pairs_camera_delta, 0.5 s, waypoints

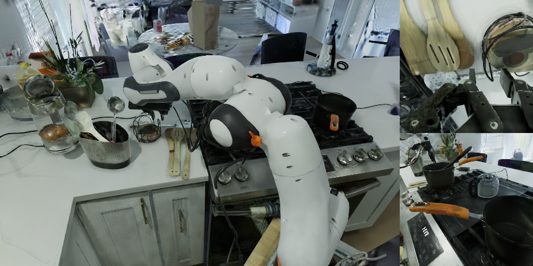R -182 -69 1111, 6 62 78, -99 -8 14, 34. Camera 758, 0 -78 -63

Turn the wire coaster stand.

position x=-1 y=+38 z=+28 rotation rx=+1.1 ry=+0.1 rz=+1.5 grip=+1
